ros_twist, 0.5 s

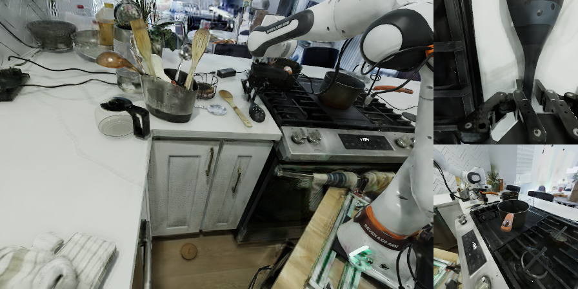R 634 -213 19, 0 0 -100, 68 74 0, 19. Camera 214 620 451, 43 -65 -63, -74 -65 16

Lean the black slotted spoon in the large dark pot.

twist: {linear: {x: 0.000, y: 0.000, z: 0.134}, angular: {x: 0.00, y: 0.00, z: 0.00}}
gripper: {position: 0.000}
